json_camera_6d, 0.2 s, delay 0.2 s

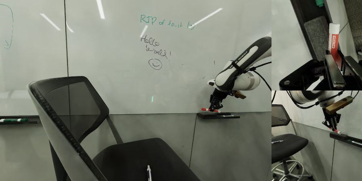R 536 132 775, -4 84 54, -20 52 -83, 17. Camera 403, 5 -99 -15
{"arm": {"position": [0.536, 0.132, 0.775], "rotation": [0.979, 0.141, -0.149, -0.202, 0.522, -0.829], "gripper": 0.017}}

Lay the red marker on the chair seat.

{"arm": {"position": [0.471, 0.139, 0.730], "rotation": [0.932, 0.194, -0.305, -0.361, 0.478, -0.801], "gripper": 0.000}}
